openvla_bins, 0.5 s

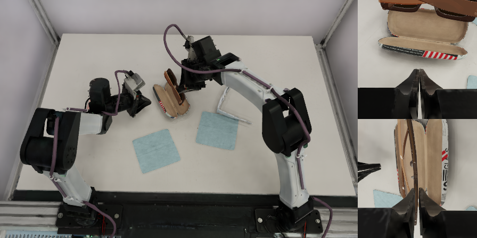R 6 -106 1014, -55 4 83, 83 -5 55, 4. L -108 -63 1030, 79 -30 53, 55 71 -43, 0. Camera 938, -1 -49 -87

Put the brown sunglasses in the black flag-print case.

129 136 148 126 128 130 0 130 133 145 129 128 128 0
